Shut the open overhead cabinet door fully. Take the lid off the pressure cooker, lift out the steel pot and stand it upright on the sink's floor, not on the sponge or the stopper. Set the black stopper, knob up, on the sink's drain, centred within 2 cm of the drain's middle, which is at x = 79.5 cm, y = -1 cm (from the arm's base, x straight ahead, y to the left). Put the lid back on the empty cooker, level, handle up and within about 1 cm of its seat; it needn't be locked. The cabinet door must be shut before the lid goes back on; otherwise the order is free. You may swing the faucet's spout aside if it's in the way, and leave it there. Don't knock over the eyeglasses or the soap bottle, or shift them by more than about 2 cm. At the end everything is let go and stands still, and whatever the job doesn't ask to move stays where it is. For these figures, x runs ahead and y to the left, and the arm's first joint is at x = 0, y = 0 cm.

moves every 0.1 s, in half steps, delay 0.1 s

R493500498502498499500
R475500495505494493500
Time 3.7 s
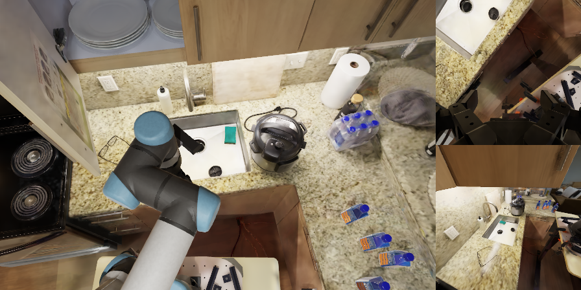C563 R462695322500600501574501432085

R450498488509490486500
R421496479516484478500
R394494467524478473500
R374492456532474470500
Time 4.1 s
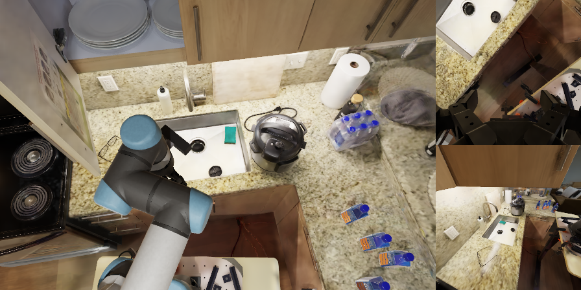C563 R455694321506600506577499436085

R363488444539472471500
R363486434544472475500
R370482427547474480500
R383482427545476487500
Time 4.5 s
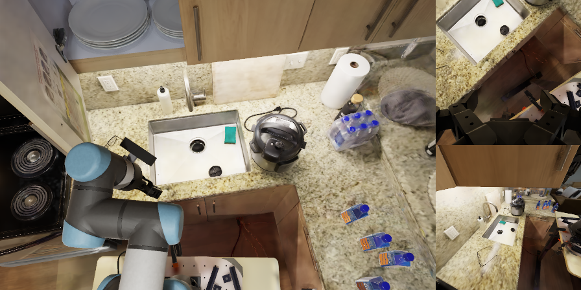C563 R439692314517596524584499445085

R404484433540480491500
R430490447531484496500
R456496462520490499500
R475500477511494501500
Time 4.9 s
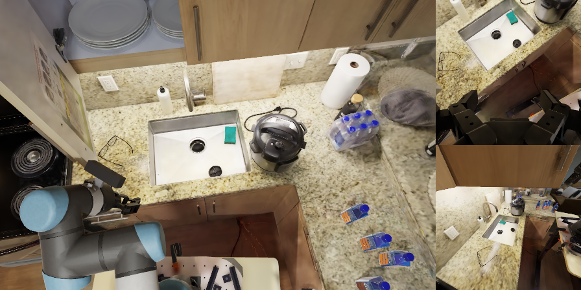C563 R428690307517590540588505452085

R488504486
R495504491
R499506496
R499506496
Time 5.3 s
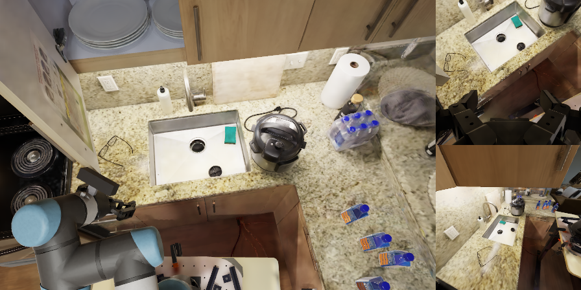C563 R426689306516589543588506453085

R500506497
R499504498
hold
hold
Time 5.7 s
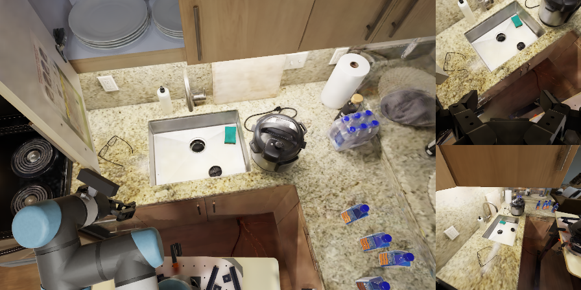C563 R426690305516589542588506454085

hold
hold
R489498499503500497478
R477498498505500496478
R466496498507500496478
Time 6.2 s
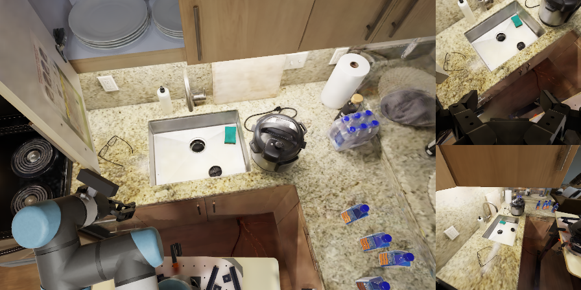C563 R426690305516589543588506454085

R459494499507500496490
R453492498510500496490
R453490498510500496500
R451488498510500496500
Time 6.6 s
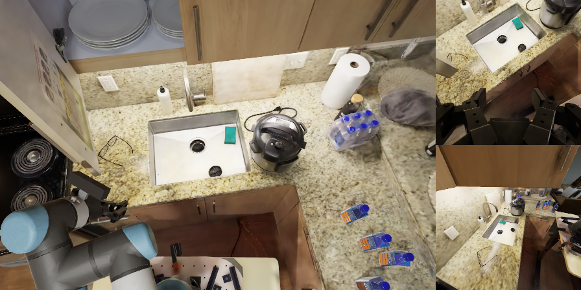C563 R421690305518587545589506454063

R451488498510500496500
R451488498510500496478
R451488498511500498478
R451488498511500498478
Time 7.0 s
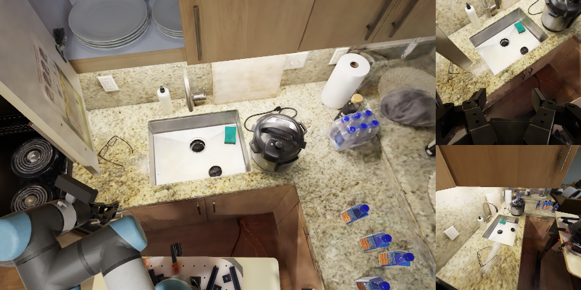C563 R415690304520585549589506454063

R451488498511500498490
R451488498511500498490
R451488498510500496500
R451488498510500496500
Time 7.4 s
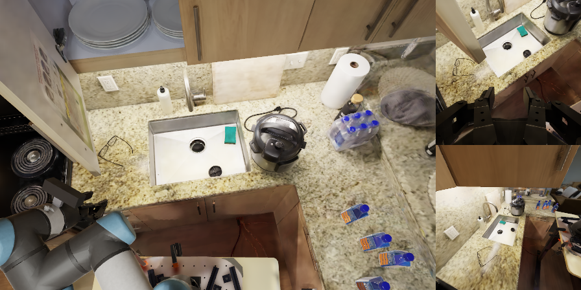C563 R409689304521583552589507454041

R451488498510500496500
R449486502511500498481
R450486507513500497481
R450486509513498497481
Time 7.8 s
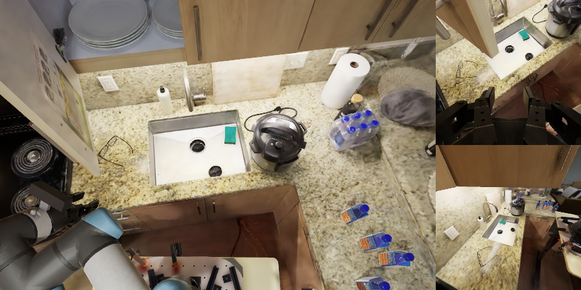C563 R403688304522580555589507455041

R450486512513498497490
R450486512513498497493
R450486512513498497500
R451488514514498498500
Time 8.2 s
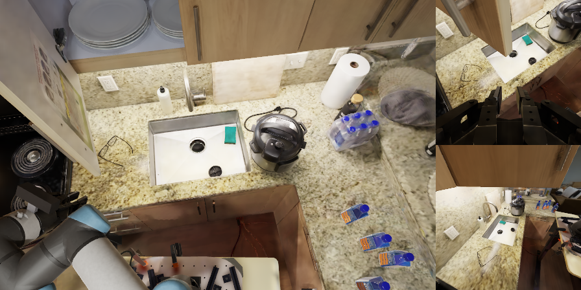C563 R397687305523577560589507456022

R454488514511498498500
R460488521513498499500
R468488530513498499500
R473488539513496499500
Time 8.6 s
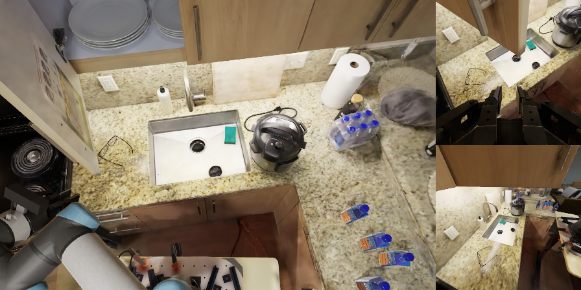C563 R392687307524574563590509457022

R477488544513496499500
R480488547513496499500
R481488548513496499500
R482490550513496499500
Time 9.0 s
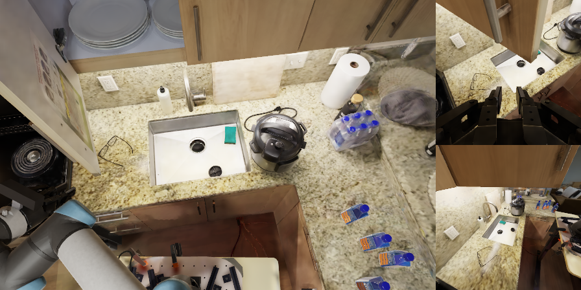C563 R389686312522570568591511459022

R485492547510496499500
R498494544510496499500
R511496540507496499500
R523496538507496499500
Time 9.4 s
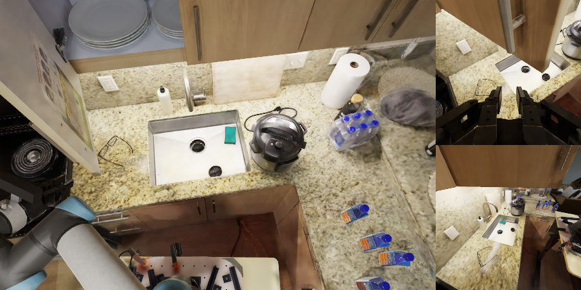C563 R388685317521567571591512461022

R530498537
R534498536
R536496538506498500500
R537496537
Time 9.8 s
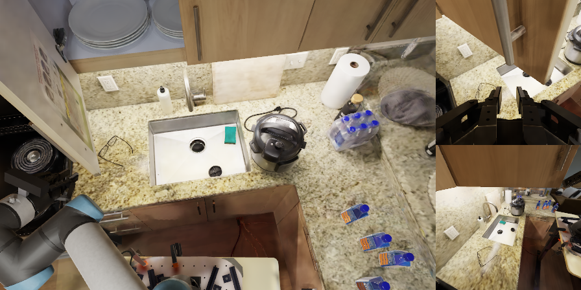C563 R391684321521565573592513463022

R532496531506498500500
R534498526
R538498522503496500500
R541498520
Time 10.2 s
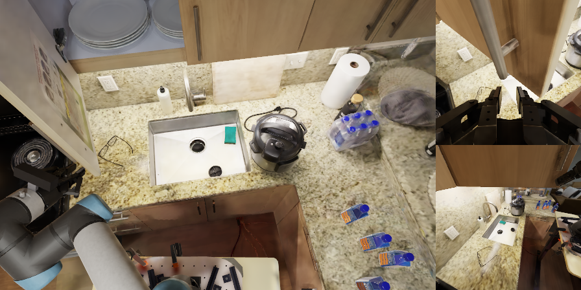C563 R395684325520564574592513464022

R544498520
R547498520
R547498520500498500500
R547498520502498499500
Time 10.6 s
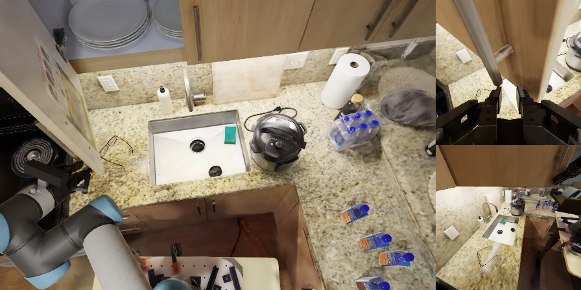C563 R401684327519564575593513465022

R547498520
R547498520502496499500
R547498520
R547498523502496499500
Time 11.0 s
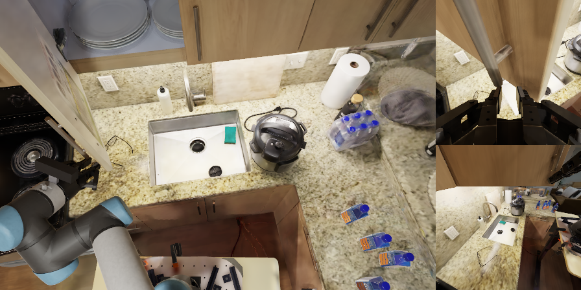C563 R406684330518563575593513466022

R547498523
R547498523502496499500
R547498523
R547498523503496497500
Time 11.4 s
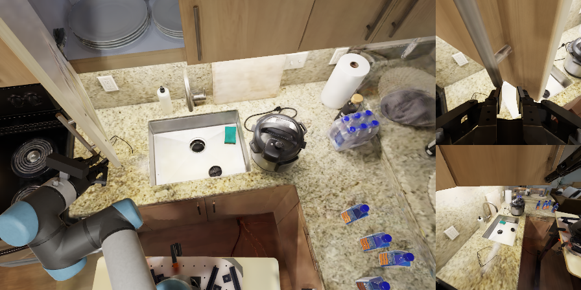C563 R411684332518563576594513468022

R545498524
R545498524503496497500
R544498526
R543498528502494499500
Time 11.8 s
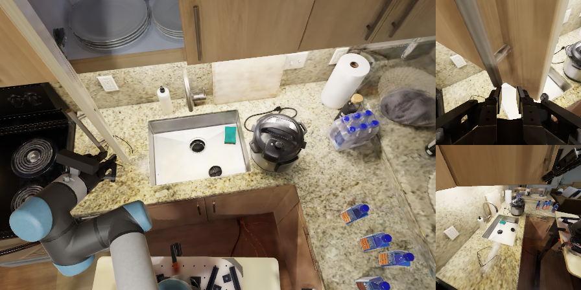C563 R416684335517562577594512469022

R543498528
R543498528502494499500
R543498528
R543498528503496497500
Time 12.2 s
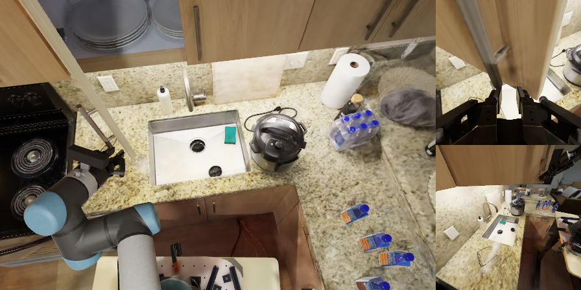C563 R421684339515562577595512472022

R542498530
R540498531503496497500
R540496531
R539496532503496497500
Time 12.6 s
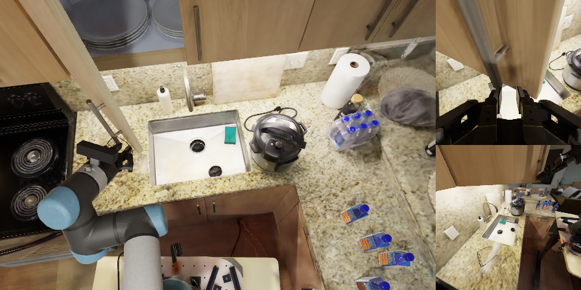C563 R426684342515561578596511473022

R539496532
R540498534503496497500
R539498535
R539500535502494499500
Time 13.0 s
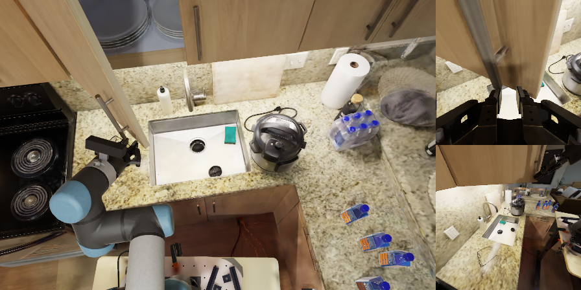C563 R431684346514560579596510475022

R539500535
R537500537502494499500
R537500537
R536498538503496497500
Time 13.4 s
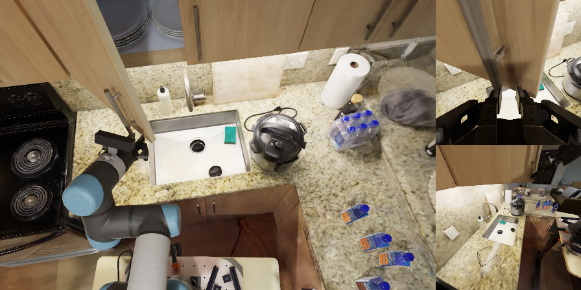C563 R435684350513560579597510477022

R536498538
R534498539503496497500
R534496539
R533496540503496497500
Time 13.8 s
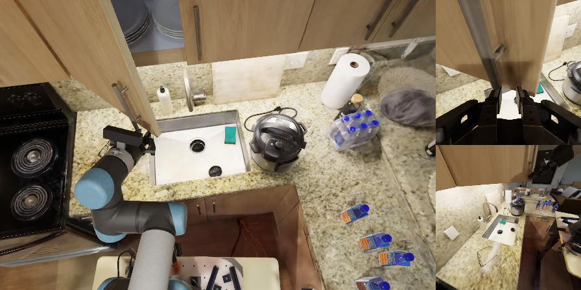C563 R439685355512559580597509479022

R533494540
R533494540503496497500
R531492542503496497500
R530492543503496497500
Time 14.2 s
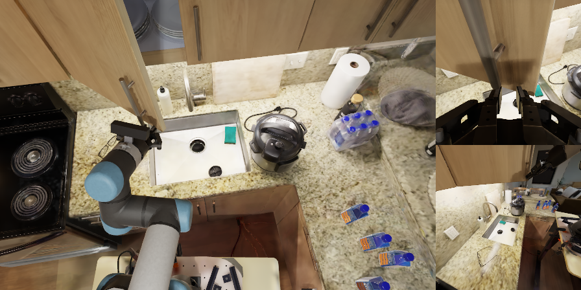C563 R442685359511558580598508480022

R531492545503496497500
R529492546503496497500
R529492546503496497500
R529492546503494497500
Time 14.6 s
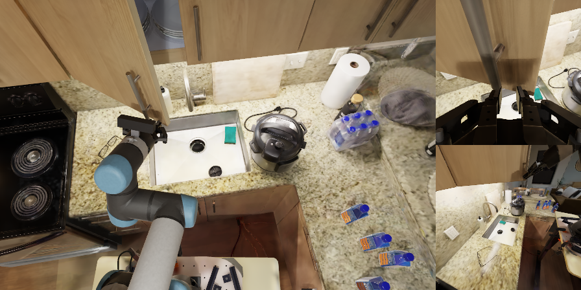C563 R446685364510558581598508482022

R529492546503494497500
R528492544503496497500
R527492546503496497500
R525492547
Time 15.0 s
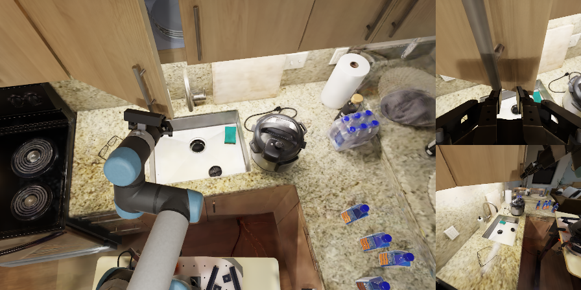C563 R449685369509557581598507484022

R525492547503496497500
R524492548503496497500
R524492548504496499500
R524492548504496499500
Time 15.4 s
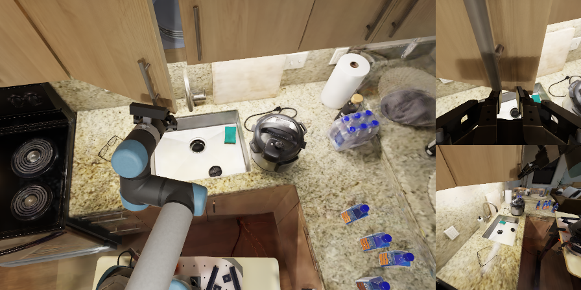C563 R451685374508557582599506486022

R524492548504496499500
R524492548503496497500
R522492550503496497500
R522492550503496497500
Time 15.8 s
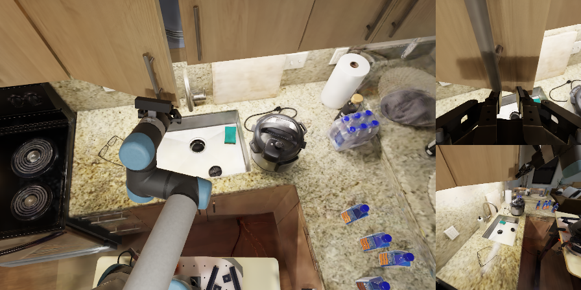C563 R454685380507556583599506487022

R521492551503496497500
R519492550503496497500
R518492551503496497500
R518494551503496497500
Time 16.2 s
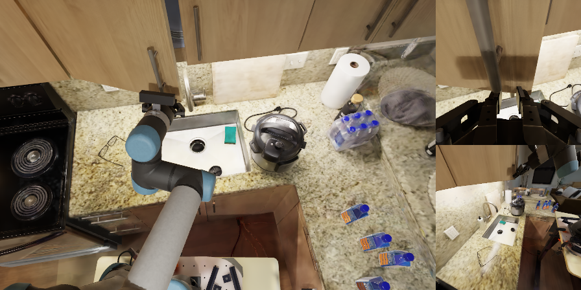C563 R456685386506555583599505489022

R518494551503496497500
R518494551503496497500
R515492551503496497500
R515492551503496497500
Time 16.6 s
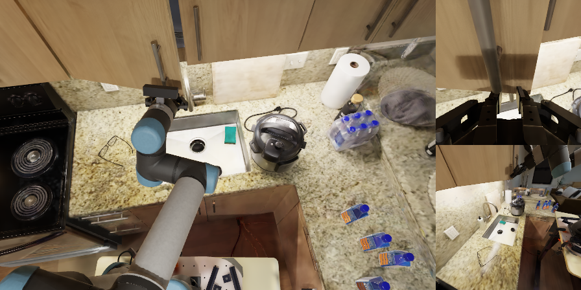C563 R457685391506555584599504491022

R513492552504494499500
R513492552504494499500
R513494552504496499500
R513494552503496497500
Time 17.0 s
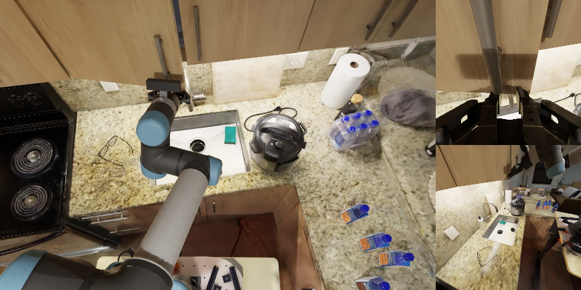C563 R459685397504554584600504493022

R513494552
R511494552503496497500
R509492553503496497500
R508492552503494497500
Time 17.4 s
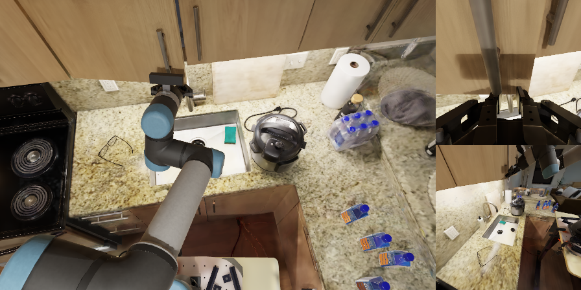C563 R460685403503553585600503494022

R507492550503494497500
R505494549503494497500
R505494546503496497500
R504494541
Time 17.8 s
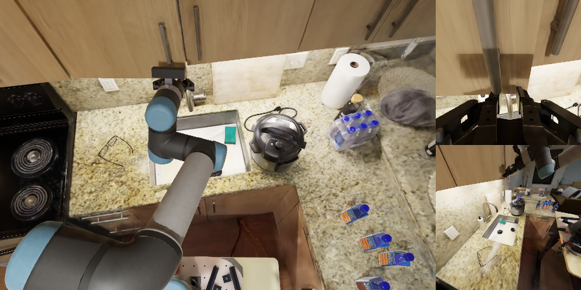C563 R461685409502552585600502496022

R504494539503496497500
R502494533
R502494530
R500494527
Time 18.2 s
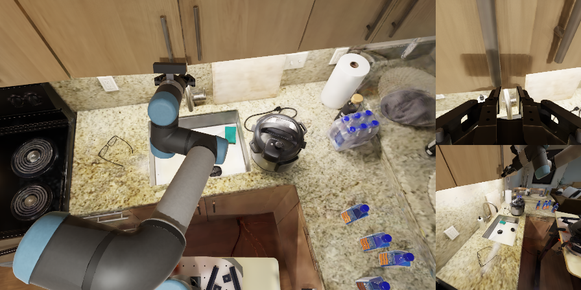C563 R461685413502552585600501497022

R501494526
R500492524503498500500
R500494521
R500494521
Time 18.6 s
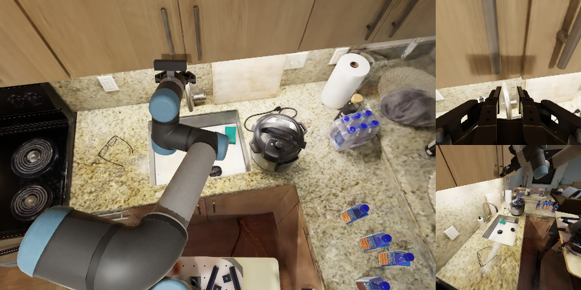C563 R461685415501552586600501498022

R500494518502498499500
R500494518
R500494516
R499494514502498499500
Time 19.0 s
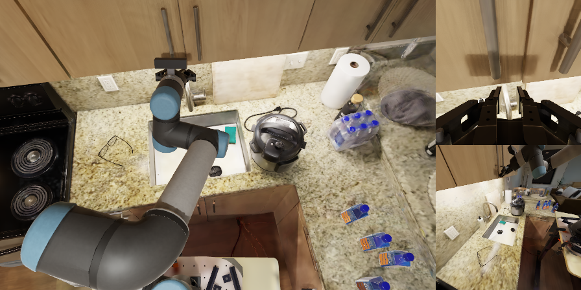C563 R461684417501551586600501499022

R499494514
R501494513
R501494513
R499494511
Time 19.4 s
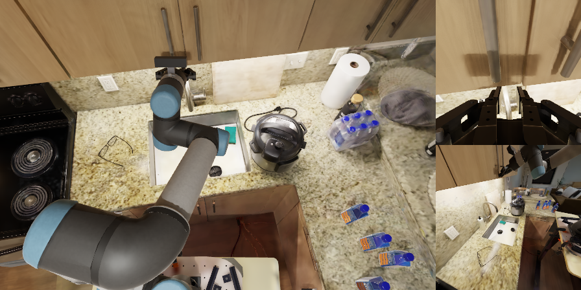C563 R461684419501551586600501499022

R499494511502498499500
R499494511
R499496511
R499496511
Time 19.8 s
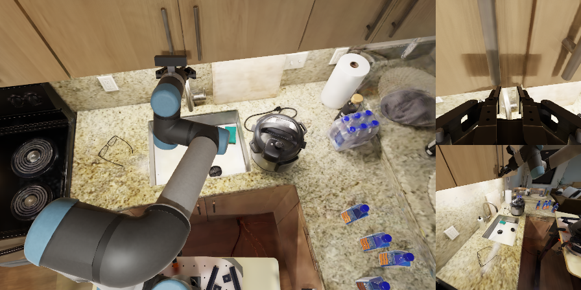C563 R461684420500551586600500499022

R499496511
R499494511
R501494510503498500500
R499494508
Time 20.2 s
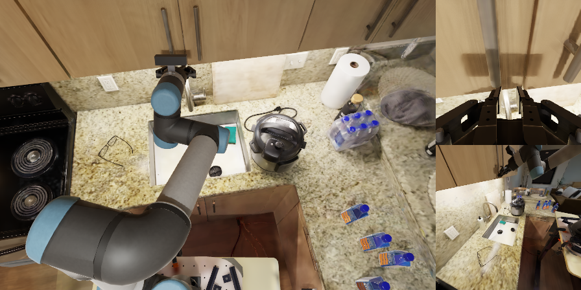C563 R461685421500551586600500499022

R501494507
R501494504
R503494503
R503494503
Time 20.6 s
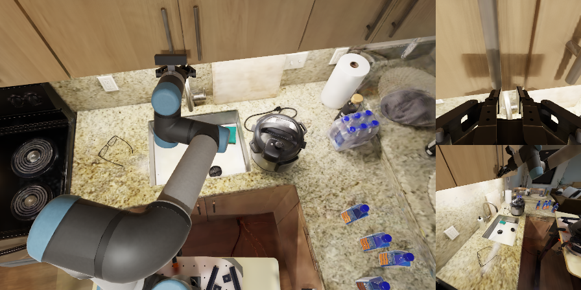C563 R461684421500550586600501500022

R503496503
R501496502
R501498502
hold
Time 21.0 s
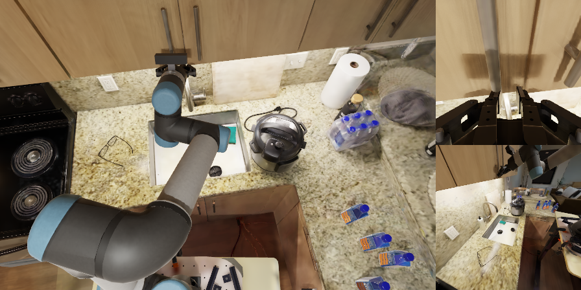C563 R461684421499550587600500500022

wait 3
R503506497497500500500
R506518495490502501500
R513536491481504503500
R521556482471508504500
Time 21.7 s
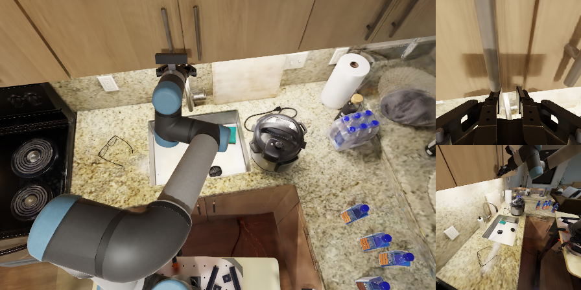C563 R461685421500552585600501500022

R529574472460510506500
R534592460450514507500
R538606443441516509500
R539614426434516510500
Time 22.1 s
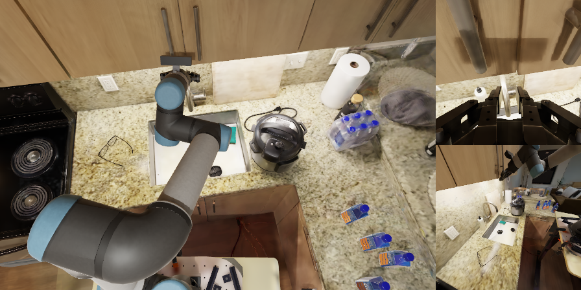C563 R465695418502566575600503495022

R539618408427518511500
R536616389423518509500
R531608375420516509500
R526598363422514507500
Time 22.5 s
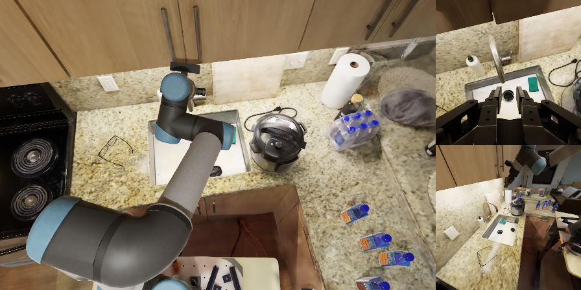C563 R469710407503586551599504487022

R521584357424514508500
R515568356429512507500
R511552363434510507500
R508538376443508505500
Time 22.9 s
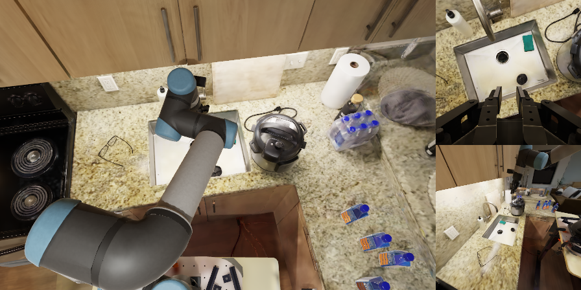C563 R472721390502598521598502480022

R504526395453506504500
R504514422466504503500
R502506448479502503500
R501500470489502502500
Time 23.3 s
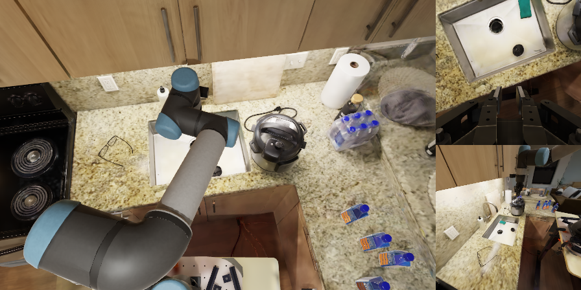C563 R472725378500600502598500478022

R502498485
R502496493
R500496497
R502496499
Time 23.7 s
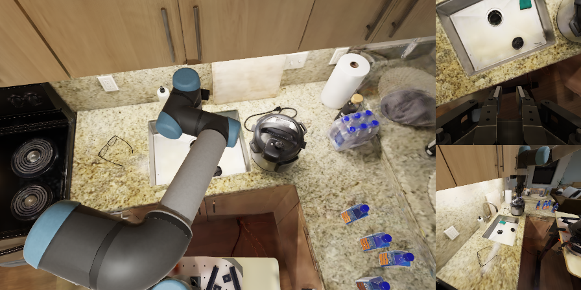C563 R472725376499600500597501478022

R500496500
hold
R505514506
R521556521
